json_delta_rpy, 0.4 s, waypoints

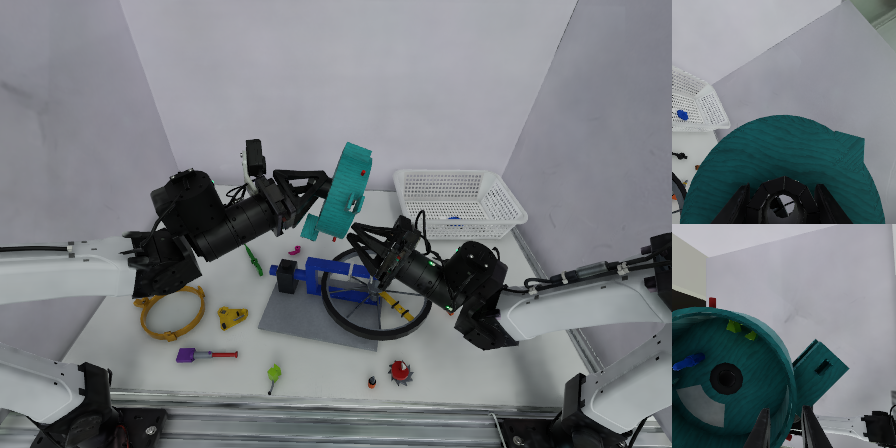R 222 -27 297, 47 85 25, -3 30 -95, 21. L 245 41 378, 57 -81 15, -48 -18 86, 35. Camera -174 11 666, 75 0 -66, 2 -100 2

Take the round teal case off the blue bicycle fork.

{"right": {"position": {"x": -2.1, "y": -27.5, "z": -13.8}, "rotation": {"roll": -5.0, "pitch": -3.5, "yaw": -2.1}}, "left": {"position": {"x": 41.9, "y": -3.3, "z": -20.7}, "rotation": {"roll": 9.5, "pitch": -3.6, "yaw": 4.1}, "grip": 0.00}}
